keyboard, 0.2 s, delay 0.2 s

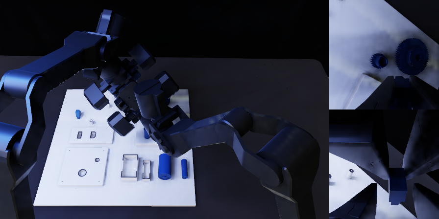R -80 583 563, -38 29 88, 76 -45 48, 27. L -95 574 579, 22 86 46, 76 -45 47, 9. Camera 705, 0 76 65, 100 0 0

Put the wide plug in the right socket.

R> d31 r10 s24 k2 e3 j1 L> x7
